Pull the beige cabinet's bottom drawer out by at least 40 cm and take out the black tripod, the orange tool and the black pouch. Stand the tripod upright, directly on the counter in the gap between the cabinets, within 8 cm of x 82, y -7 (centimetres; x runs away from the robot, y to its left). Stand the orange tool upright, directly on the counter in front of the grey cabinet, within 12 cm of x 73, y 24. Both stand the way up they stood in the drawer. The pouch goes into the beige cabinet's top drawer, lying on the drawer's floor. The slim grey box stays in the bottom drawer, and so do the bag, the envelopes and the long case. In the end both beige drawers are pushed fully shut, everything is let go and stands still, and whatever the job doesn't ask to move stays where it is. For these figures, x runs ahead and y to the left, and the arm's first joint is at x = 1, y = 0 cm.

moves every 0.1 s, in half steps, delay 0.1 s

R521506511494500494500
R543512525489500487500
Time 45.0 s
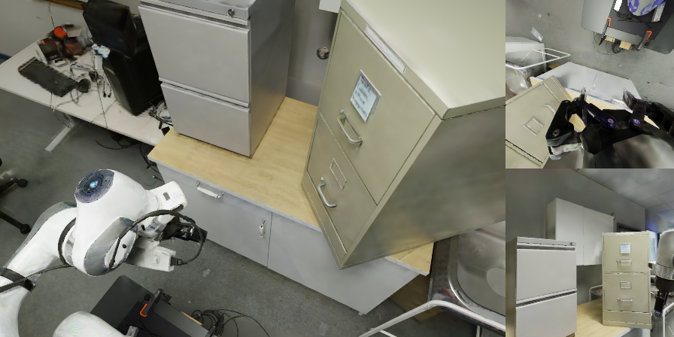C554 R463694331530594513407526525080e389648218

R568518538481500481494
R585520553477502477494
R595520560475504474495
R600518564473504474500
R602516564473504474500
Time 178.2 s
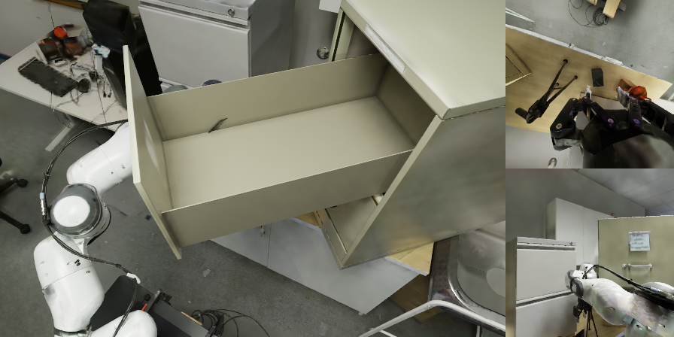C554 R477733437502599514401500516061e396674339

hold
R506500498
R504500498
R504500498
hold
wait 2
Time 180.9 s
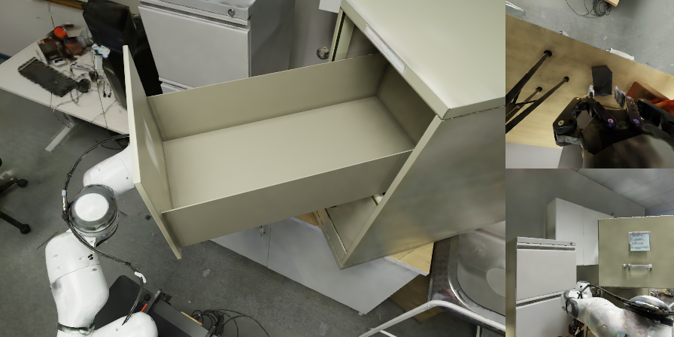C554 R476760446502598517401499515045e399685343

R512516501500500498460
R512516499498500496464
R510516497498500496464
R508516494498498496464
R508516494
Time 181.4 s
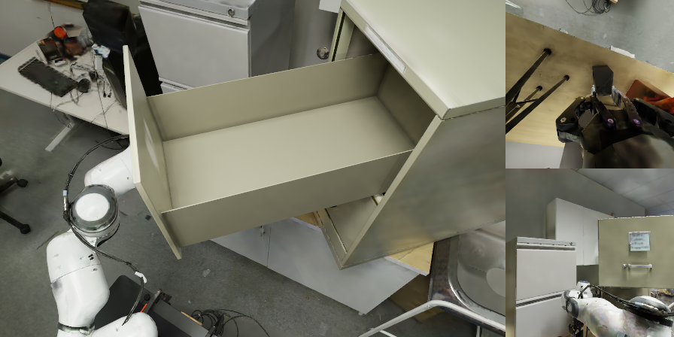C554 R477760447502598519401499516036e399686343

R508516494
R508516494
R508516494
R507496490
R503476484
R497446478496498494490
R490416471496498492490
R470390464493498484490
R450376457491496475490
R429362450490498469490
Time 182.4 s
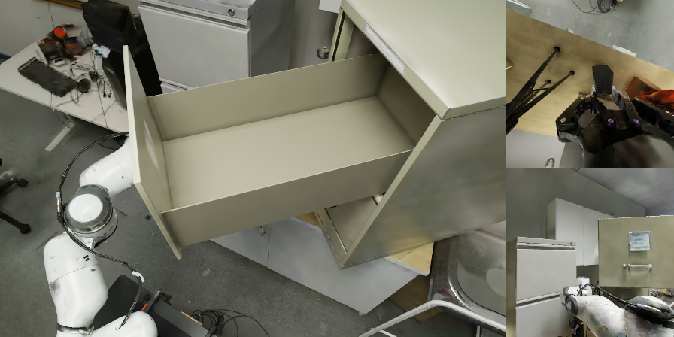C554 R478750447509598519401506515036e395684342

R417354445490500463490
R415352441490500461490
R419352439490502459490
R430354438489502457490
R438356438489504455490
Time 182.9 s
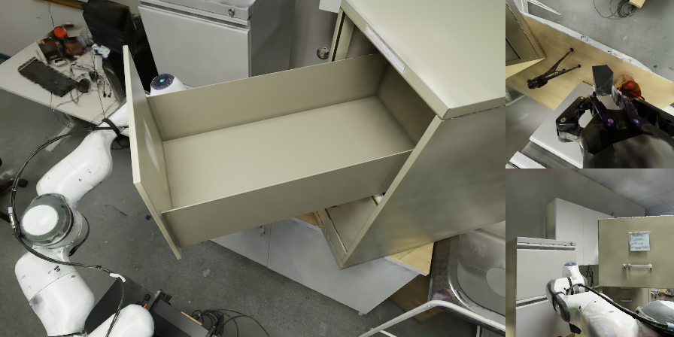C554 R463724443533593517406531510036e378681333

R441356440489504453490
R443356443491504453490
R443354443491504451490
R441350444491504451490
R445346447493502455490
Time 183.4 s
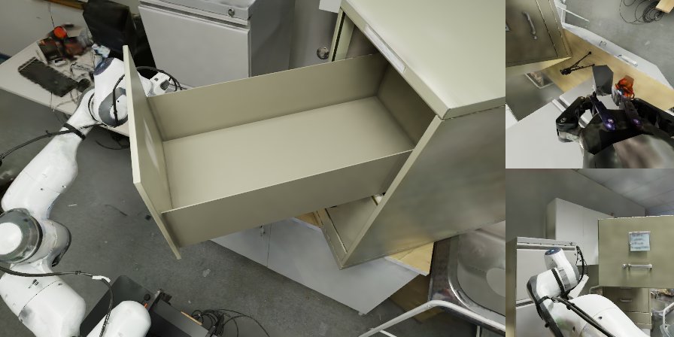C554 R451698437558580514418558505036e365682325

R447342447495500458490
R455338445496496464490
R461336444498490468490
R477380451495492480490
R490424459497496490490
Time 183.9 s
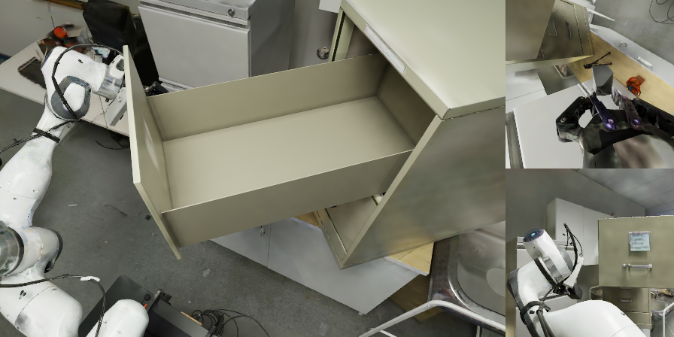C554 R441671432575564518435576501036e359683320

R502462468496502496490
R508480472494504498490
R508482472494504500490
R508482472
R505484476
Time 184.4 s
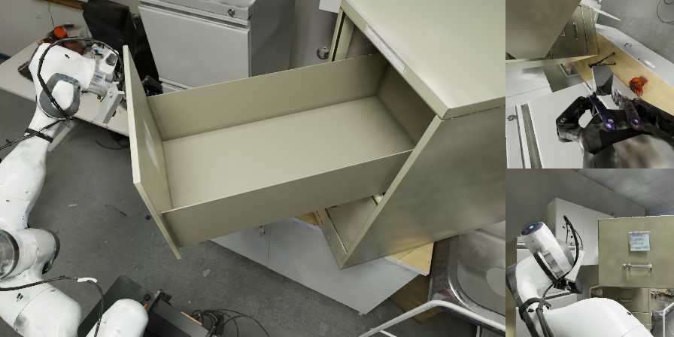C554 R440666430577561518438578500036e358682318

R503486482
R501490490
R498496496
hold
R496502502
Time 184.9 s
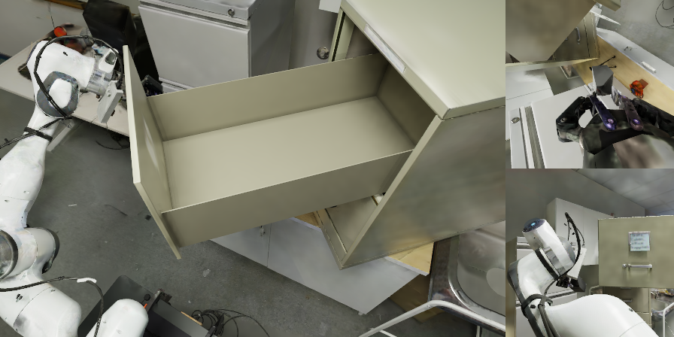C554 R441664428577561516438578500035e358682318

R494502502
R494502504
R494502504
R496502504
R496502502
hold
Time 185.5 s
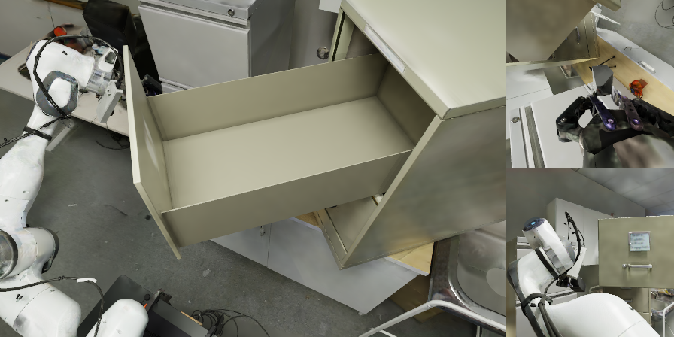C554 R441664428577562516438578499035e359681318

hold
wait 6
R494454492502490494490
R487408483505482490490
R485364475507470490490
R488340469508462492490
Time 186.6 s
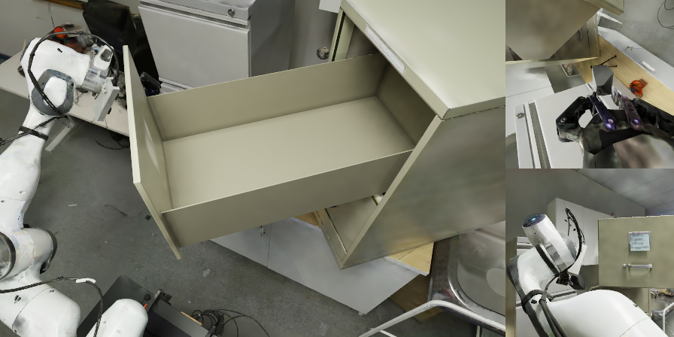C554 R439658427578560519439579497035e358679316

R496334468510458497490
R502336468510454501490
R504340472510452503490
R501342478512452503490
R495342482512450503490
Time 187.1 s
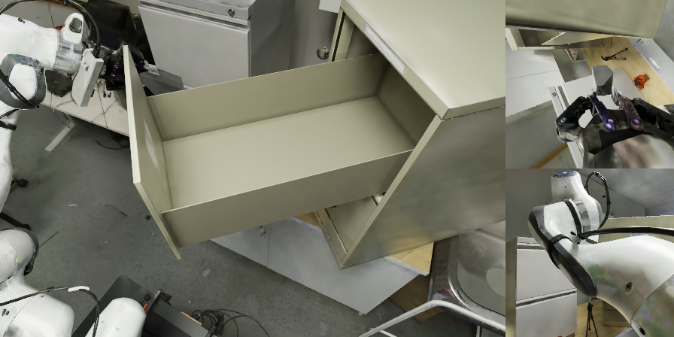C554 R439628419572558539442580487035e359666307

R489338485514450503490
R483334487514448501490
R481328489514448501490
R485328481512446501490
R492330471510444501490
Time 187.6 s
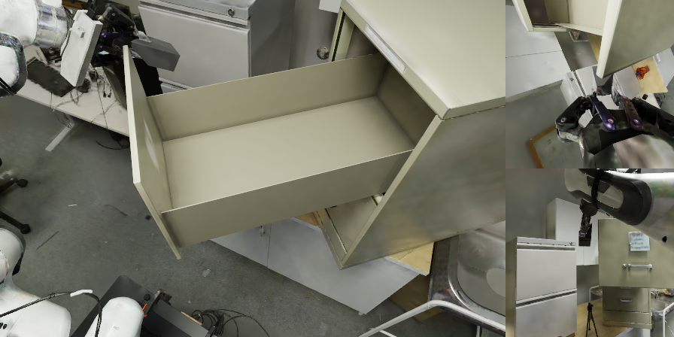C554 R440601413557557559444580477035e369649298

R509352448504440500490
R524372429498438502490
R530414426492444500490
R530446430490450499490
R526470435490458495490
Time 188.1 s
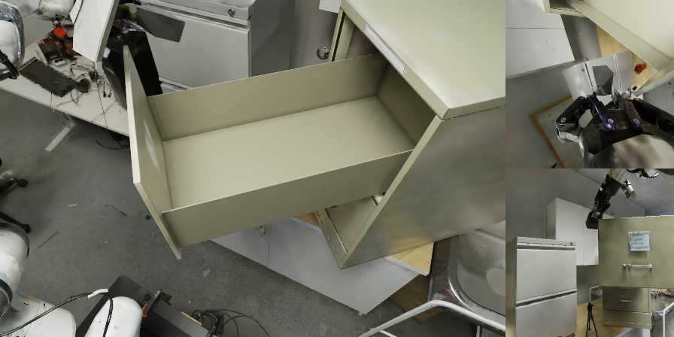C554 R451579401536558573452578461035e387634289

R503482456492468494490
R500494458492474492490
R503502454490476491490
R511508447489476489490
R509504454492480492490
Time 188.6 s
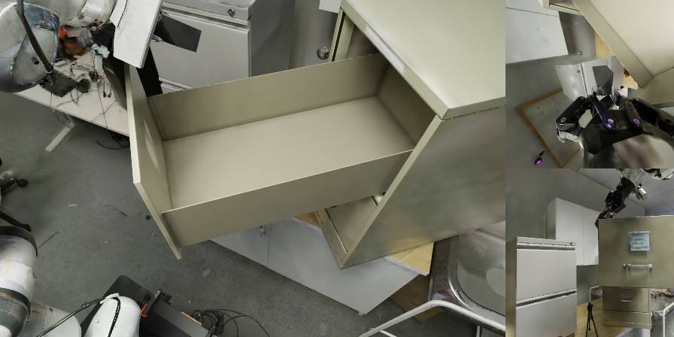C554 R460580391523564573459574447035e398630284

R506506458492482494490
R498508464492484494490
R494508468492486494490
R490504471494488494490
R487500475496490494490
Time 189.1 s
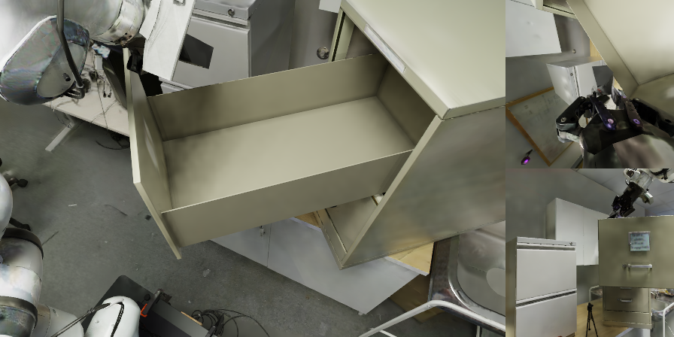C554 R467584383517570570464570439035e402628282

R485496479496490494490
R485494481496492492490
R483494481498492492490
R483490481498492492490
R481490481498494492490
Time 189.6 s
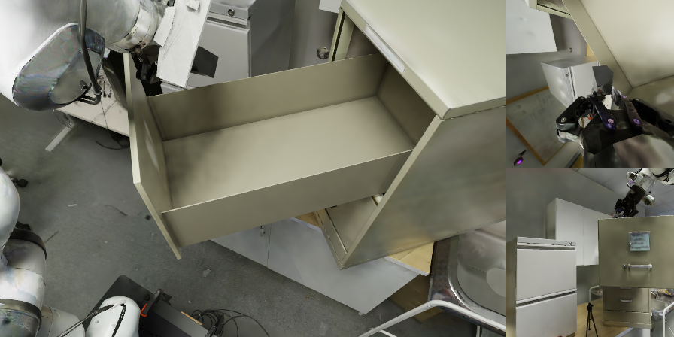C554 R470587380513572568466568435035e404628281

R479488485498494492490
R477486491500496492490
R474482492502496492490
R472480494502496492490
R472480494502496492490
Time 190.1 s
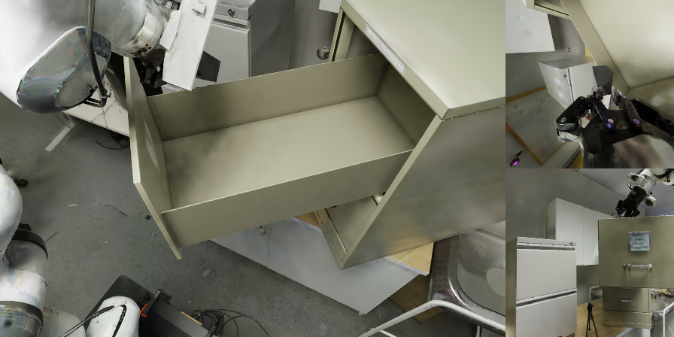C554 R471588379513573567467567433035e405628281

R472480494502496492490
R474482494502498494490
R480486497
R488492499
R494498502
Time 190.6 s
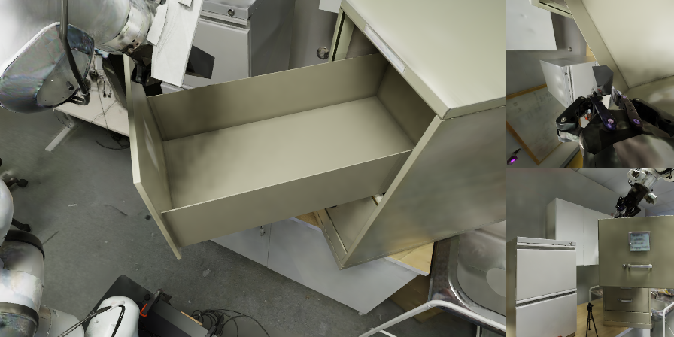C554 R468586378514573567470568433035e403628280

hold
R506502502
R506504502
R506504502
R506502502
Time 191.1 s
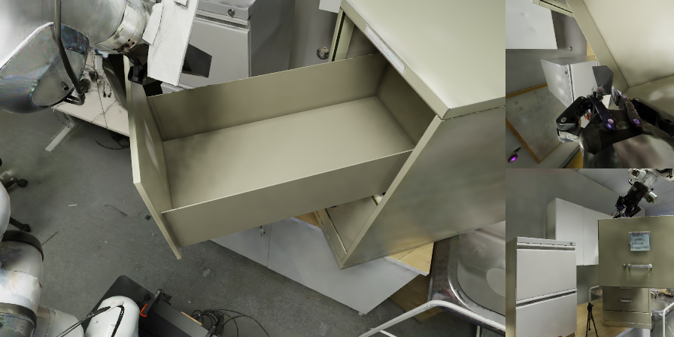C554 R467586378514572568470568433035e403628280

R504500500
hold
hold
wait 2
R513518483490494501490
R524538463482488505490
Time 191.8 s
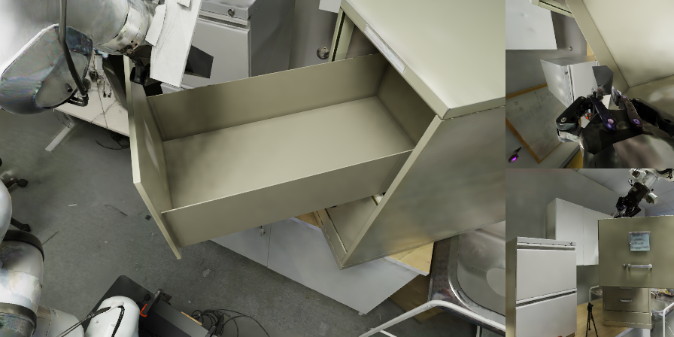C554 R467586377513572568470568433035e404628280

R535550450476486507490
R538558442469484510490
R532564440467484512490
R521556447469486512490
R511558449469486514490
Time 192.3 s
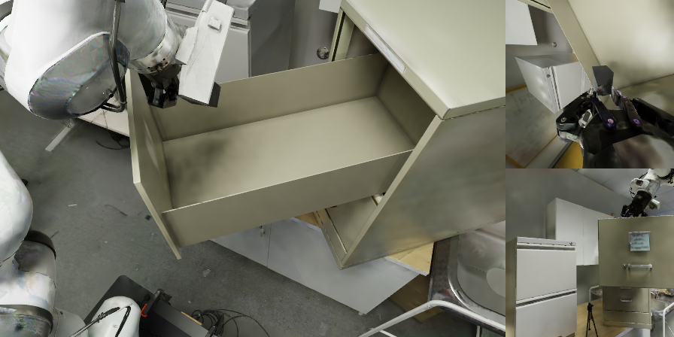C554 R472598369503583555473554420035e410627280

R501564448467486514490
R499554456471490512490
R495560456469490512490
R493566453465490514490
R492556461469492512490
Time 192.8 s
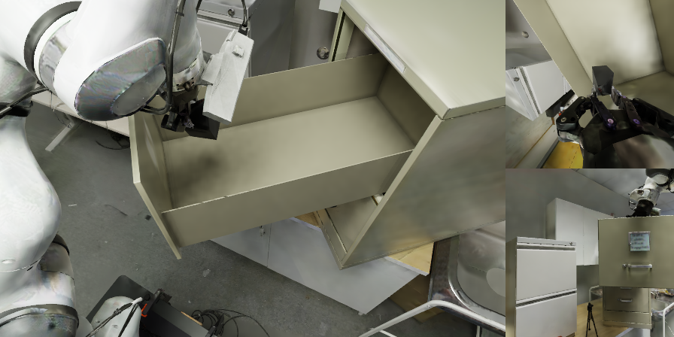C554 R473610360491592538475535410034e418627280

R492562459467490514490
R493566455467490516490
R494556462471492514490
R494564466471494512490
R494574468471494512490
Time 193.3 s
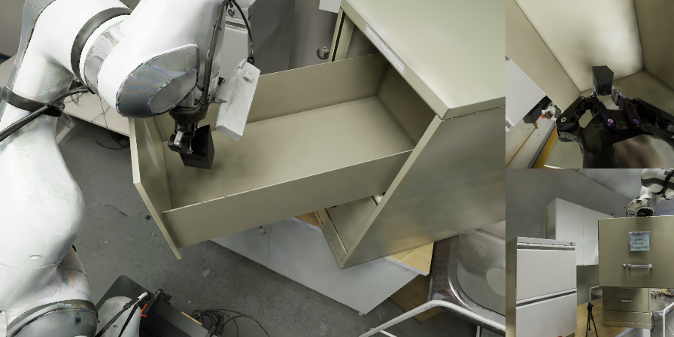C554 R471621352479596519478515404034e423627280

R494588472473494508490
R493596478478496505490
R495592484484498501490
R497582488488502495490
R500568496494504492490
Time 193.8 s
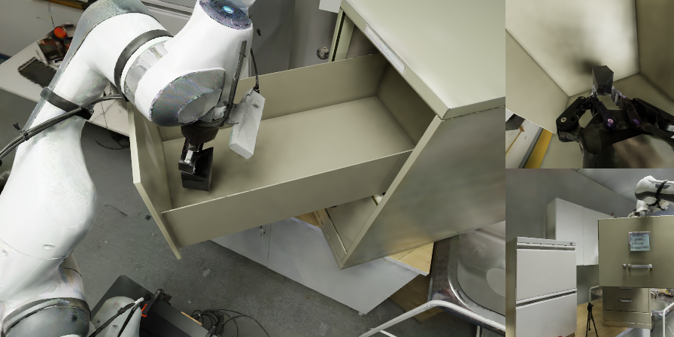C554 R470635348470595507482501402034e420627281

R500556500498504492490
R500540500498504492490
R502526500500504492490
R504516500500504494490
R506512502500504494490
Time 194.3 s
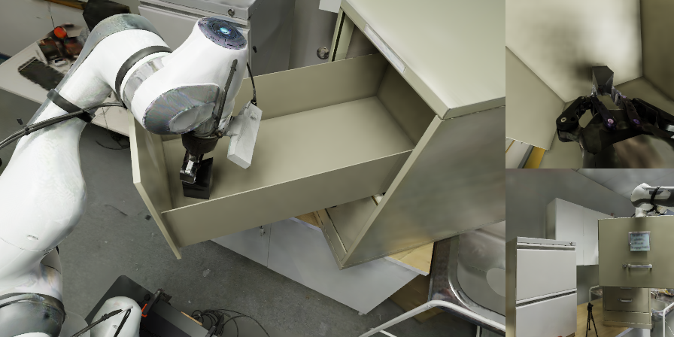C554 R469642348471596505482500402034e411627282

R506512502500504496526
R506512502500504496526
R506512502500502496526
R502510502500502498519
R500504500500500498511
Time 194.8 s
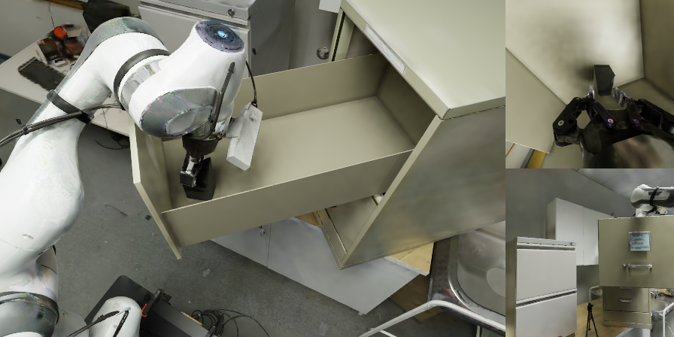C554 R470643348473596506481500402053e409627282

hold
R498496500
R498496502
R498496502
hold
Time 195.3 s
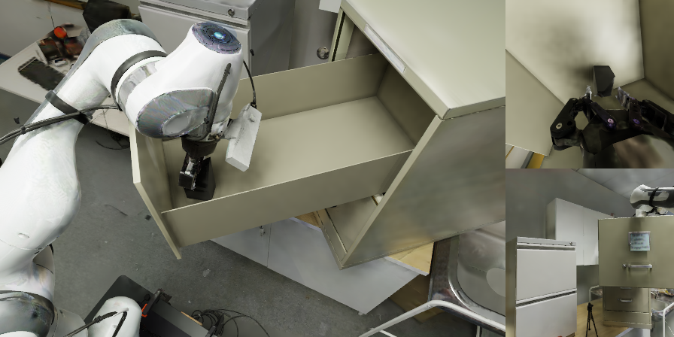C554 R470644348474596506480500402060e408627283

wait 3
R498474498
R496452494
R493422490
R487402481
R489394479496502506500
R494394474496502506500
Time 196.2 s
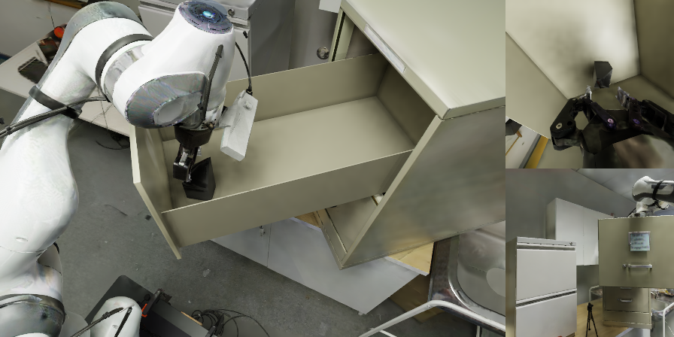C554 R468635348475597507482502402060e413627282

R501422476498502506500
R505446476500502506500
R507470478500504506500
R501484482498504506500
R493490488496504504500
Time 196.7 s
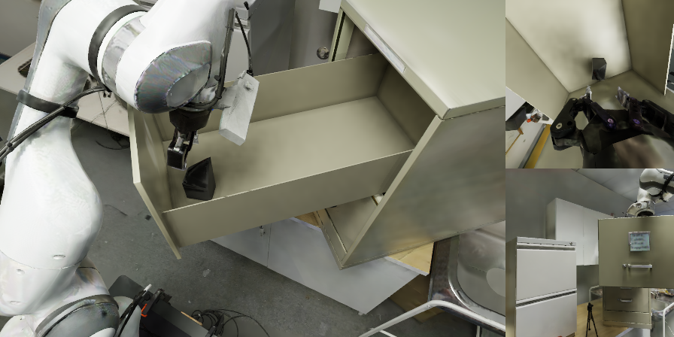C554 R469624347474596508482503402060e429628280

R489494487494502502500
R490496491
R496498494
hold
hold
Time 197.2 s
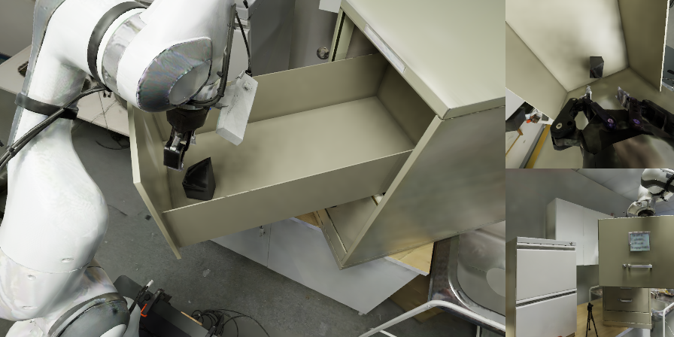C554 R468623345474596506481500402060e432628280

hold
hold
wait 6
R510496509506504492500
R519490519513504487500
R536482534523508477489
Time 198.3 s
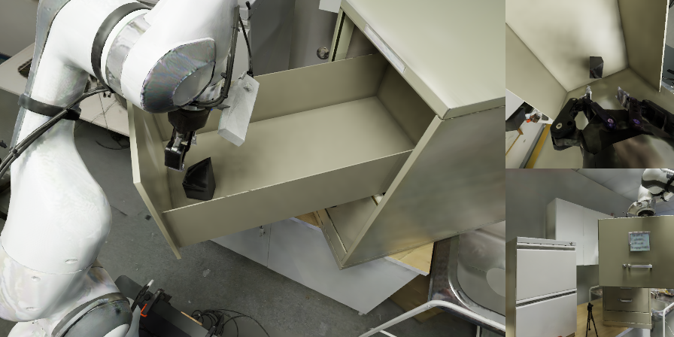C554 R468623345473596506481501402060e432628280

R551478547530508470489
R555464551534510464484
R551454551536510460493
R537432548538510460488
R525414546539510458494
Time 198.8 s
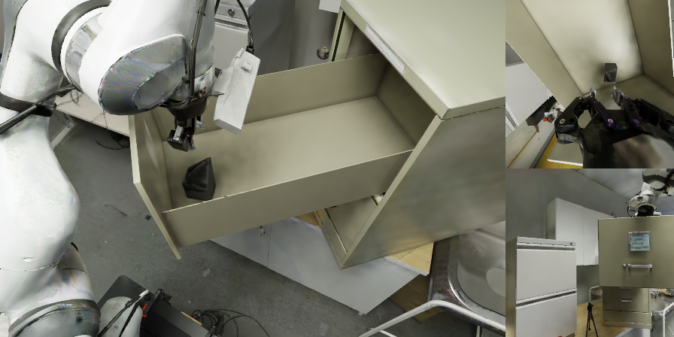C554 R474615354489596526477523405042e423627280

R512392541541510458488
R502376538540510460493
R488364535540510460489
R476356533542510460495
R452362529540516462488
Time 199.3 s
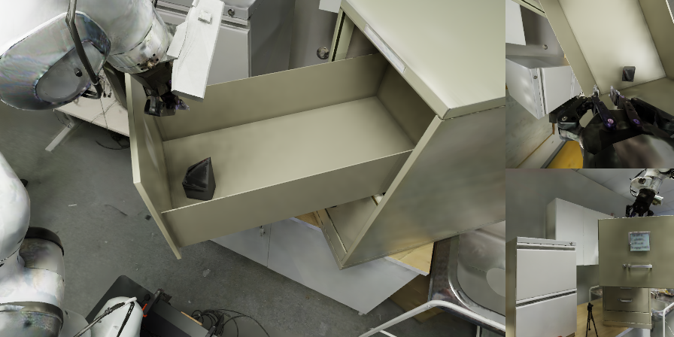C554 R472595362512587548481549415027e411627281

R432372528540522464493
R421408521532528470488
R415438517526530475494
R417464515521530479495
R449480511517522485500
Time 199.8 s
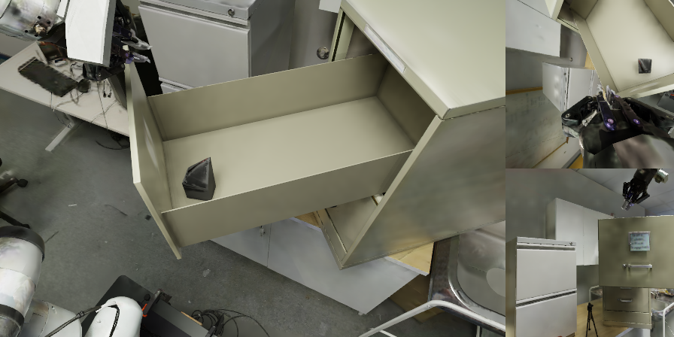C554 R456576366534573560482567428011e398629283

R454496505515524489494
R452506503517526491494
R440512502517528491494
R454508501515522491500
R456526499517524491495e396560498
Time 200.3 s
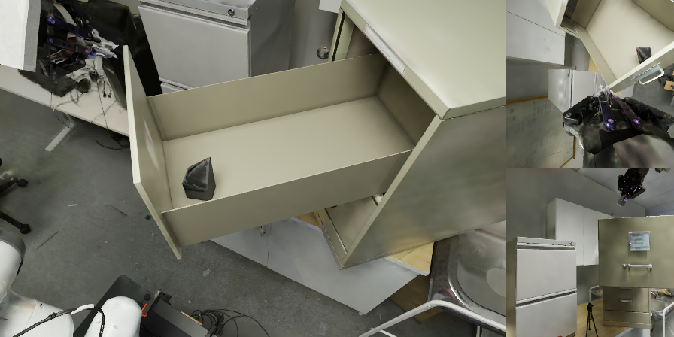C554 R442577368547567557477572434005e381636285

R460542498519528491495e386574495
R462556492518532493500
R473572486518534493500
R485582483518536493500
R499590480518536493500
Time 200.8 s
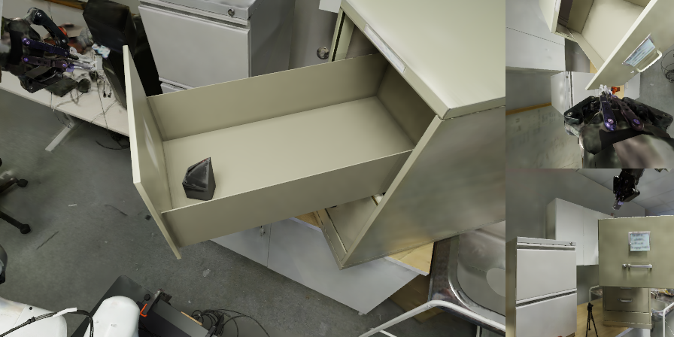C554 R430586370556563554469576443000e365647285

R511568479516528493500e418588491
R519568477516526495500e427584486
R523574477516524497500
R523586481518524499500
R525566485514520497500
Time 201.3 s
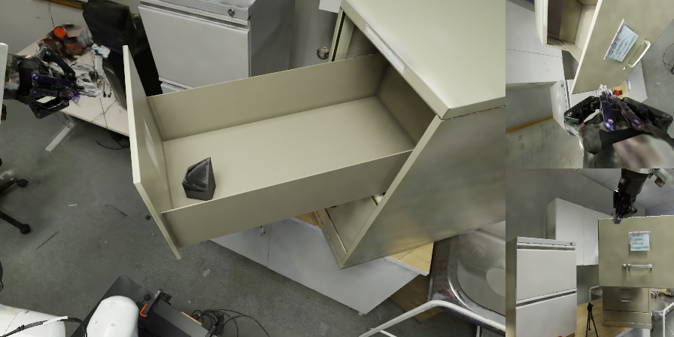C554 R428601368564560547460579454000e351662285

R527570486514522495500e453578487
R527568486514520495500e457574483
R525568485514520495500
R523560485514518495500
R523540485512514495500e475546474
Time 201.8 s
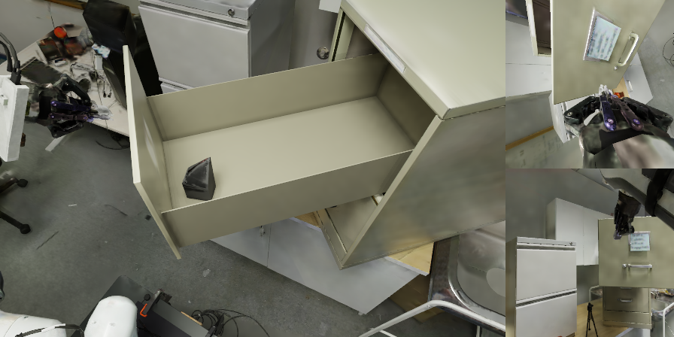C554 R429616368569559543454581463000e344673284

R523530485510512495500e480534473
R523524487510510495500
R521520489510506497500
R523516489510506497500e490514469
R523514489508506496500e492510469
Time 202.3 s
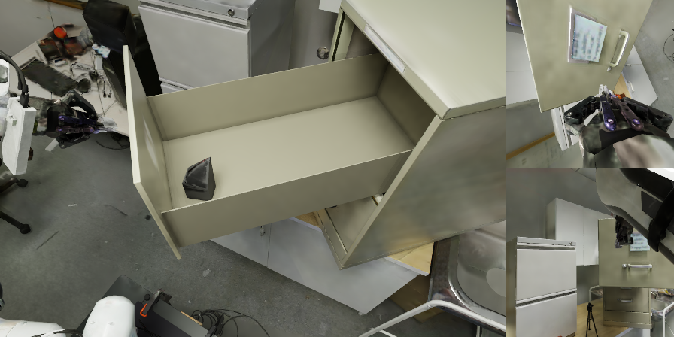C554 R429623367571557540452582469000e341679280

R523514491508506496500
R520512493508506496500
R520510493506506496500
R523504491506506494500e495504480
R523498491506504494500e497502482
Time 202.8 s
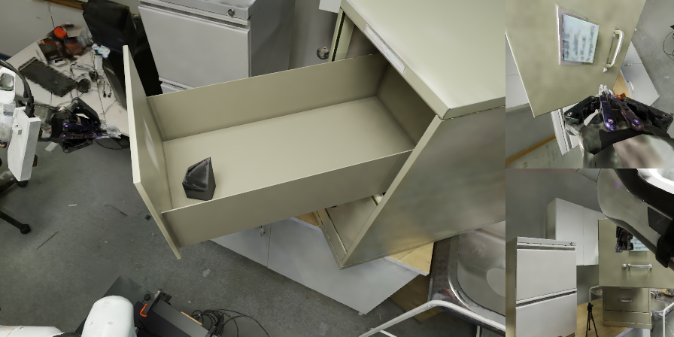C554 R429627367572557539450582471000e340680277

R520496493506502494500
R518492493504500496500
R520492493504502496500
R522490495504502496500
R520492497
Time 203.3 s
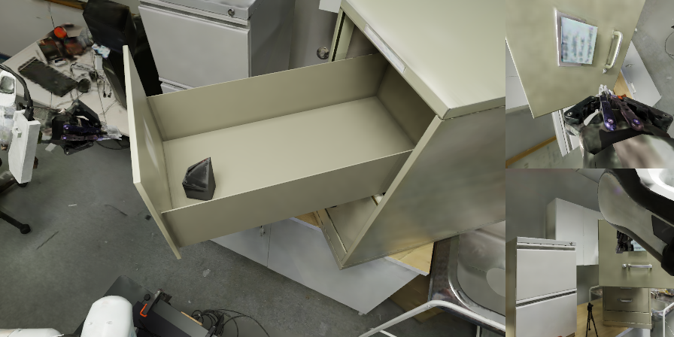C554 R430627366573556539451583473000e340681275

R512496497
R506496498
hold
hold
hold
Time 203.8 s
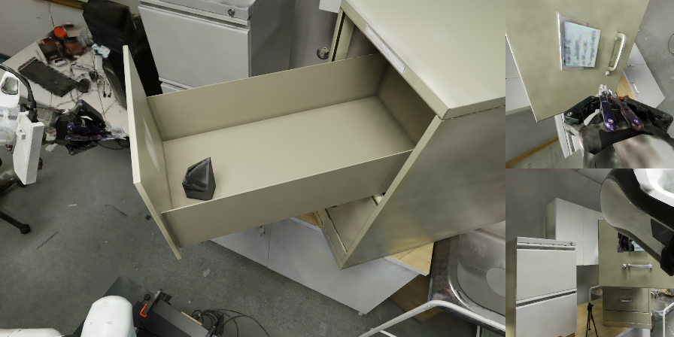C554 R432627366574555539452584474000e340681275

hold
R516498505
R533498510
R545498513
R551500515e512468505
R547500517e514468503
R541500516
R533500516
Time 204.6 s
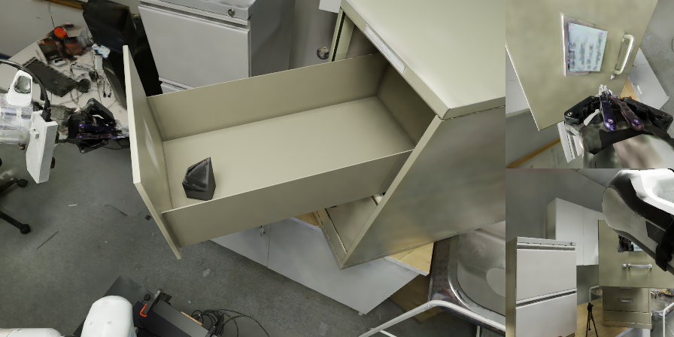C554 R439626367574554539452584476000e340678275

R527500514
R527500514
R529500512
R543500517
R553500519
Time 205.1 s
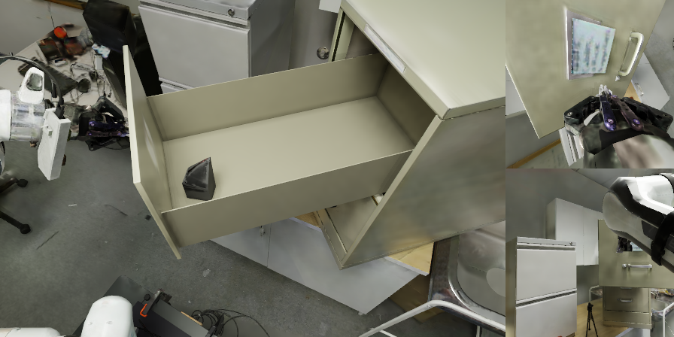C554 R442626369574554540451584476000e342675276

R573498522
R594498530
R620498537
R638498542
R628498540
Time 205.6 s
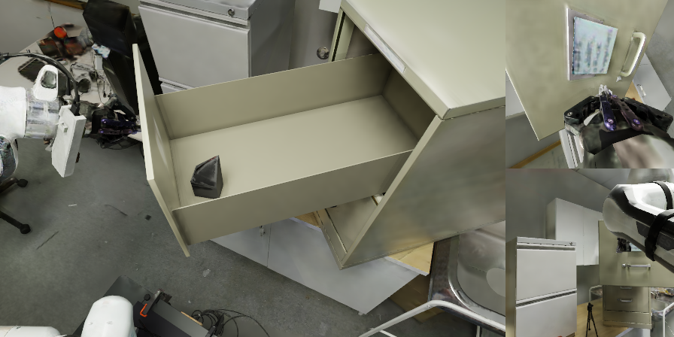C554 R449626371574555540451584475000e344672277

R630498542
R628498540
R616498537
R620498539
R624498539
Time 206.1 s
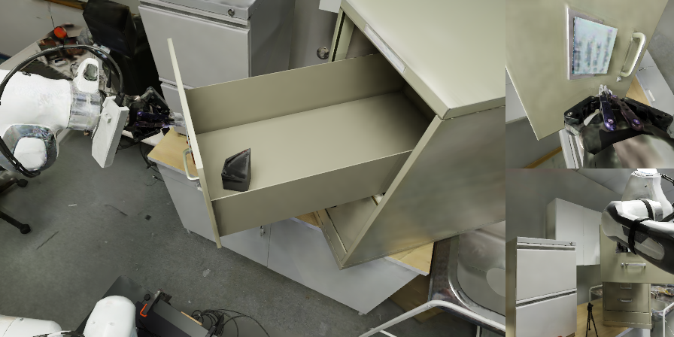C554 R466626375575554539452584475000e349665284

R618498539
R624498539
R628498542
R620498539
R624498541
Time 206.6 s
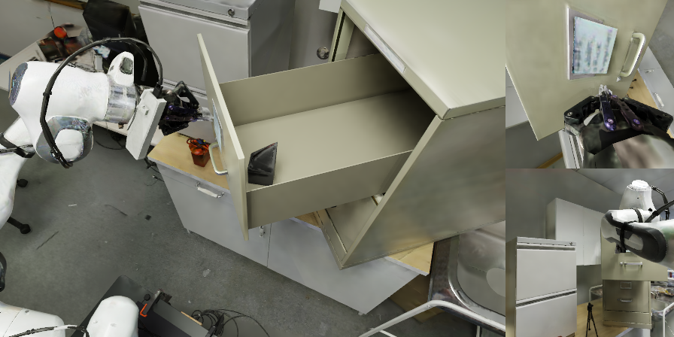C554 R481626380575554538452584475000e356658290

R628498542
R618498539
R622498541
R626498542
R618498539
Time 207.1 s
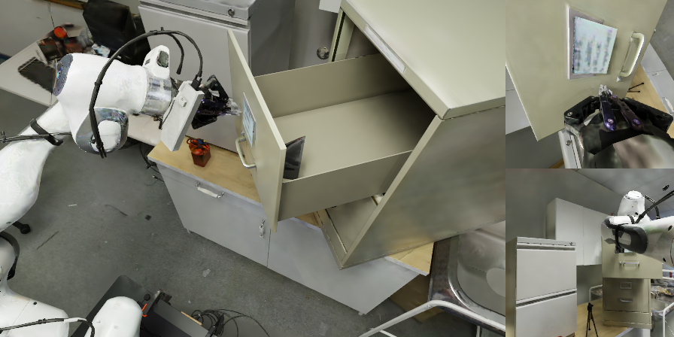C554 R497626385575554537452584475000e365651297

R622498541500494502500
R624498541500494502500
R616496539500494502500
R620496539500494502500
R622496539500494500500
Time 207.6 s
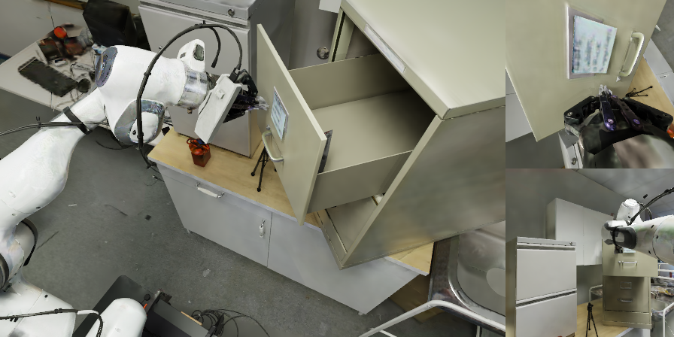C554 R513627389575555537451584475000e377646303

R614496537500494500500
R616494537500494500500
R618494537500494500500
R610494535500494500500
R614492535500494500500
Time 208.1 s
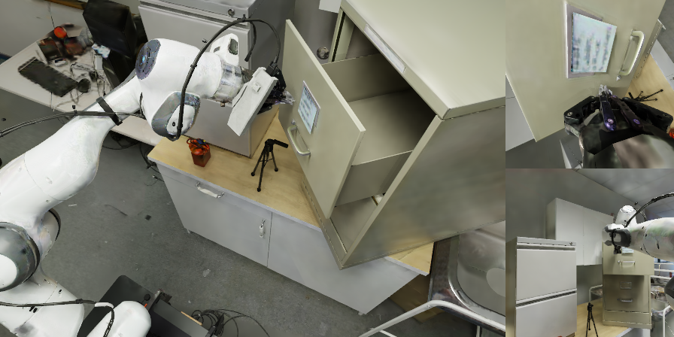C554 R529627395575555537451583475000e391642308

R616492535500494500500
R597492528
R595492526
R591492525
R585492523
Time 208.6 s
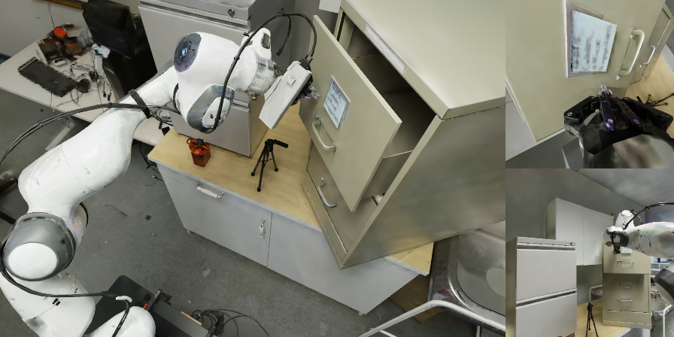C554 R544627400574556538450583475000e406640312

R581492521
R567492516
R557494511
R546494509
R540496504
